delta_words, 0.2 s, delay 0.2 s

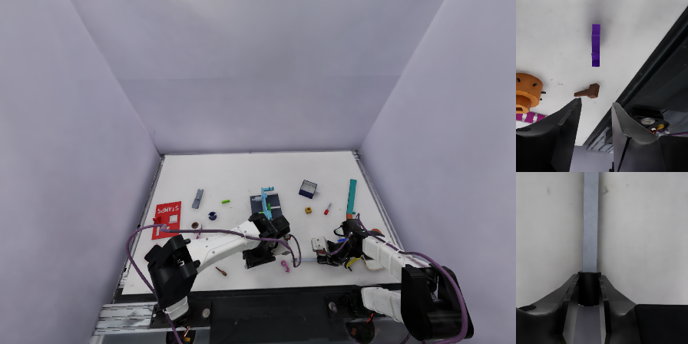R 248 860 227, -69 72 -1, 0 1 100, 20. L -38 782 200, -6 100 -6, 30 -4 -95, 32. Camera 878, 0 79 62, 100 0 0

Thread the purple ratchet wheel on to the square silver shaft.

R right 1 near 1 tipaway 0 close 11 L left 3 down 11 away 1 tipaway 2 close 1
